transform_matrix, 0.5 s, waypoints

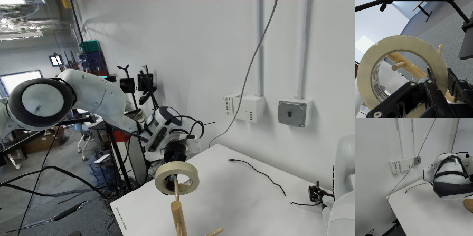R 482 -56 288, -67 -72 -15, -40 53 -74, 21. Camera 333 -425 628, 48 81 -34, 82 -55 -16
matrix: -0.617 -0.405 -0.675 0.482 0.442 0.532 -0.723 -0.056 0.651 -0.744 -0.149 0.288; gripper: 0.021

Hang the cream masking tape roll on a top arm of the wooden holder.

matrix: -0.644 -0.394 -0.656 0.451 0.423 0.531 -0.735 -0.102 0.637 -0.751 -0.175 0.256; gripper: 0.000
